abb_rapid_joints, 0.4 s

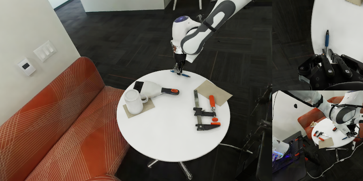R joints -34 61 20 -89 -29 145 5, 643 -186 19, 0 0 -100, 10 100 0, 20. Camera 364 535 703, 49 -50 -72, -83 -53 -19
MoveAbsJ [-34.2,60.9,19.8,-89.1,-29.3,145.4,4.9], vmax, fine, tool0;
g_MoveTo 19.7;

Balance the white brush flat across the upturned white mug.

MoveAbsJ [-34.3,60.3,19.7,-89.9,-29.3,145.7,5.4], vmax, fine, tool0;
g_MoveTo 59.8;
